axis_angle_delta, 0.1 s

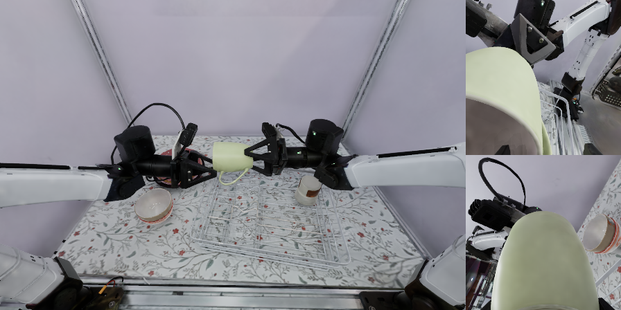R 270 -25 263, 0 100 -2, 40 -2 -92, 69. L 226 67 264, -6 -100 -4, -92 4 40, 52. Camera -93 8 579, 77 2 -64, 2 -100 -1

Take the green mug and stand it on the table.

right position: 0.0 0.0 0.0; gripper: 2.7
left position: 0.5 -1.1 1.2; rotation: -0.33 -0.88 0.35 2.9
